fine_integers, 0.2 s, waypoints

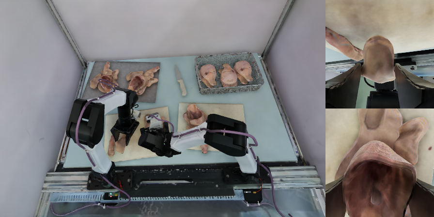R 213 101 28, 79 24 -56, 26 -96 -4, 76. L 176 254 56, -33 13 -94, -37 -93 0, 49. Camera -200 16 931, 53 4 -85, -2 -100 -6
21289,10083,2761,-26270,-3242,-13818,7626,17568,25351,5647,-29722,5688,5418,4875

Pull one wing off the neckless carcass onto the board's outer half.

20688,8747,1017,-27029,-3845,-13337,5370,21781,25261,5189,-30518,5560,3659,2861
